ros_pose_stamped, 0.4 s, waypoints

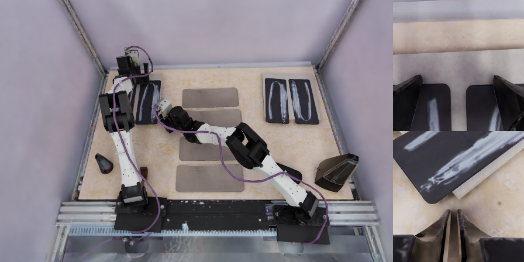R 388 275 19, 51 77 -39, 83 -56 0, 10. L 635 434 40, 80 4 -59, 5 -100 0, 90. Camera -190 39 984, 48 7 -87, 7 -100 -4
right_pose: {position: {x: 0.3885, y: 0.2746, z: 0.0188}, orientation: {x: -0.735, y: -0.391, z: -0.488, w: 0.262}}
right_gripper: {position: 0.0096}
left_pose: {position: {x: 0.6351, y: 0.4335, z: 0.0405}, orientation: {x: -0.893, y: -0.021, z: -0.450, w: 0.013}}
left_gripper: {position: 0.0896}

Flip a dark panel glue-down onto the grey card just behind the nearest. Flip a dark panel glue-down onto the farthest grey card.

right_pose: {position: {x: 0.4258, y: 0.1291, z: 0.0869}, orientation: {x: -0.697, y: -0.458, z: -0.540, w: 0.107}}
right_gripper: {position: 0.0265}
left_pose: {position: {x: 0.5923, y: 0.4248, z: 0.0887}, orientation: {x: -0.885, y: 0.095, z: -0.451, w: 0.061}}
left_gripper: {position: 0.0524}
